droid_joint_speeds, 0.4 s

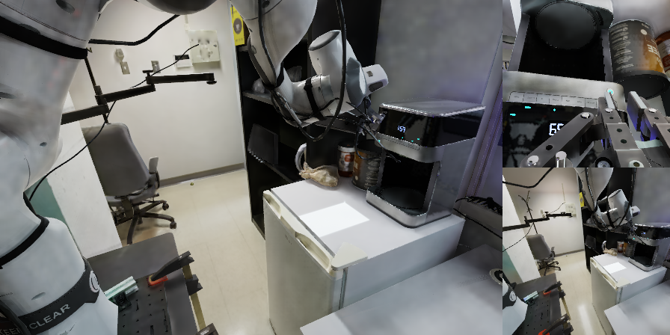R joints -12 38 22 -97 -46 171 33, 806 151 296, 65 14 -75, -19 98 1, 20. Camera 200 -380 528, 34 85 -41, 91 -40 -7

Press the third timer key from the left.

[-0.11, -0.28, 0.11, -0.28, 0.06, 0.00, -0.01, 0.12]
